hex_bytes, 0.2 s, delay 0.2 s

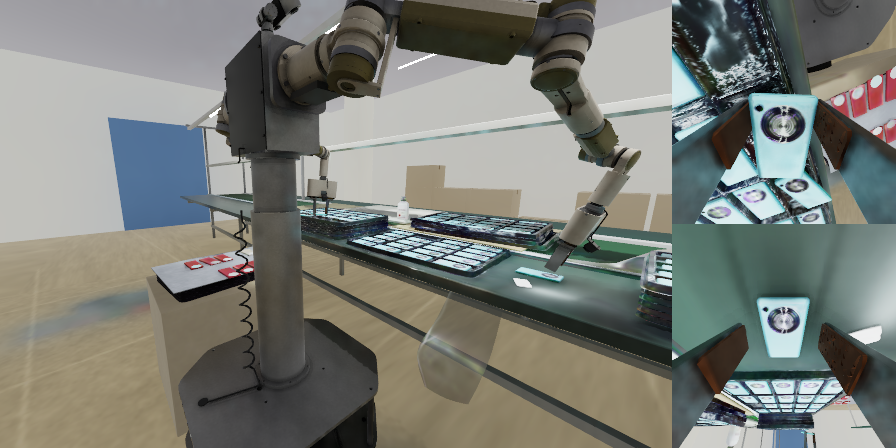R 626 242 705, -21 94 27, -78 0 -63, 67. L -80 180 1298, -9 99 -8, -92 -11 -38, 55. Camera 283, 0 18 98, 100 0 0

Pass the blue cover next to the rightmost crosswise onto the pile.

80080080080080080038592B7147E58087EDA417BA
